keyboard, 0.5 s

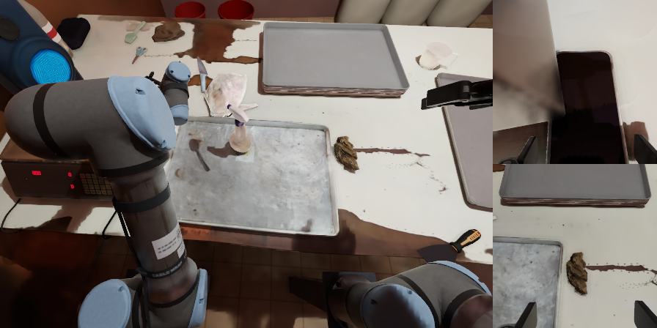R 381 328 286, 2 87 50, 100 -1 -3, 88. L -394 749 608, -56 82 12, 21 0 98, 88. Camera 773, -1 90 44, 100 1 0

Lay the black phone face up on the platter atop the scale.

L> a4 f7 w1 x1
